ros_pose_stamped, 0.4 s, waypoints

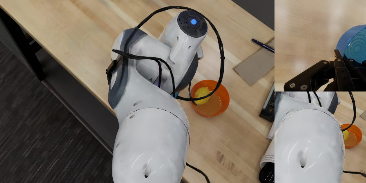R 587 290 80, -4 25 -97, -12 96 25, 4. Camera 204 39 1002, 31 25 -92, 62 -78 0
pose: {position: {x: 0.5867, y: 0.2898, z: 0.0799}, orientation: {x: 0.060, y: -0.990, z: -0.128, w: 0.014}}
gripper: {position: 0.0036}

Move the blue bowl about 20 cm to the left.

pose: {position: {x: 0.5892, y: 0.4184, z: 0.0812}, orientation: {x: 0.097, y: -0.986, z: -0.133, w: 0.009}}
gripper: {position: 0.0000}
